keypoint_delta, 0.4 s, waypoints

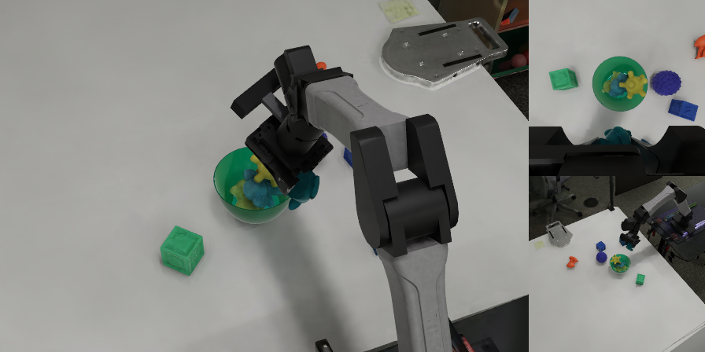R 54 927 762, -27 92 29, 67 -4 75, 49. Camera 1105, 0 77 64, 100 0 0

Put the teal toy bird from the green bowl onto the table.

R534535438492468586510466546
